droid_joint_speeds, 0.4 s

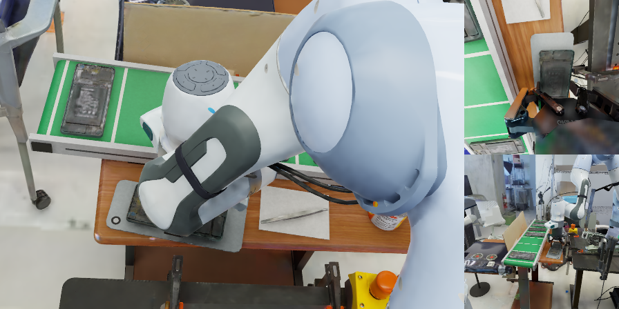R joints -7 27 17 -139 -25 162 -43, 459 115 24, -1 0 -100, -97 25 1, 75. Camera 1 200 893, 54 -18 -82, -9 -98 15

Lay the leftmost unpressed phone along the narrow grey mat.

[0.06, 0.05, -0.06, 0.01, -0.02, 0.04, 0.03, 0.29]
